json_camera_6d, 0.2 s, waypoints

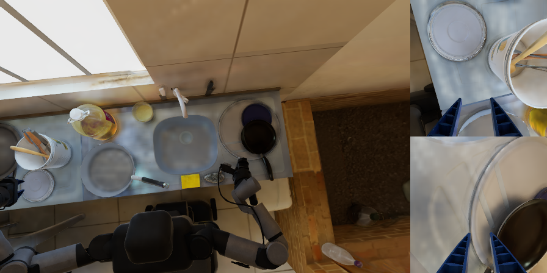R 196 136 1242, 5 -36 93, 21 -91 -36, 25. L -841 230 1040, -21 -4 98, 4 -100 -3, 35. Camera 1453, 0 -14 -99
{"right": {"position": [0.196, 0.136, 1.242], "rotation": [-0.977, -0.211, -0.026, 0.206, -0.910, -0.359], "gripper": 0.025}, "left": {"position": [-0.841, 0.230, 1.040], "rotation": [-0.977, -0.037, -0.211, 0.044, -0.999, -0.030], "gripper": 0.035}}

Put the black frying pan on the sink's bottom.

{"right": {"position": [0.241, 0.116, 1.245], "rotation": [-0.948, -0.319, -0.009, 0.284, -0.832, -0.476], "gripper": 0.024}, "left": {"position": [-0.841, 0.230, 1.040], "rotation": [-0.977, -0.050, -0.209, 0.057, -0.998, -0.026], "gripper": 0.035}}
